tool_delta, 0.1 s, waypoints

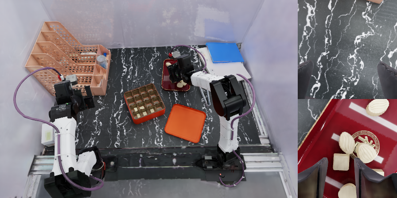R 117 905 685, -35 65 67, 89 -1 46, 38. L -347 777 434, -18 71 68, 97 0 25, 92. Camera 954, -3 86 51, 100 3 0

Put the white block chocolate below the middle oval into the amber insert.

R481499509497495504501 L499500500500500500500
